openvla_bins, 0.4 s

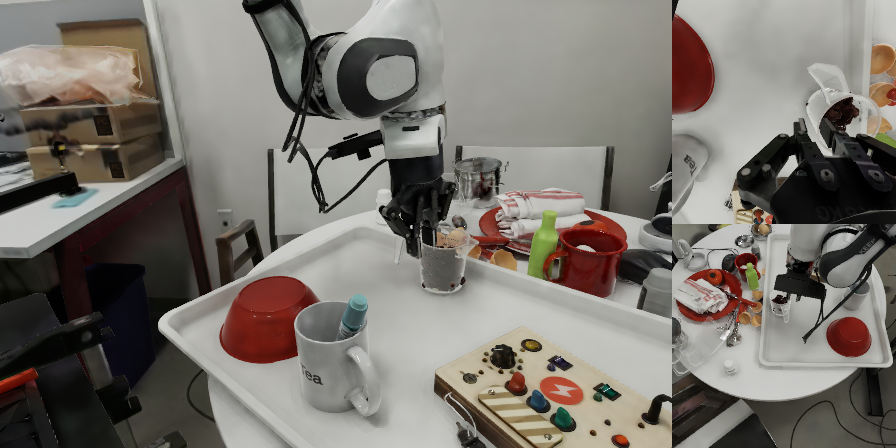R 131 34 689, 14 89 44, 81 -36 46, 21. Camera 396, -6 -92 -39

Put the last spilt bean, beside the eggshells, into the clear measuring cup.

127 127 126 128 129 129 66
